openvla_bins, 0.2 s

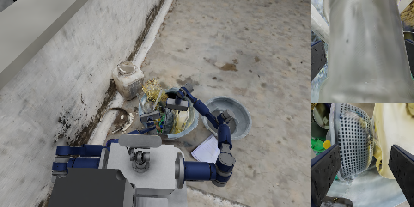R 152 58 1384, -1 38 93, 99 16 -6, 54. L -40 75 1505, -2 -19 98, 97 -24 -2, 85. Camera 1554, 2 -53 -85

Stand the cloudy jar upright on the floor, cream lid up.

128 128 128 128 128 128 163 128 128 132 128 128 128 254
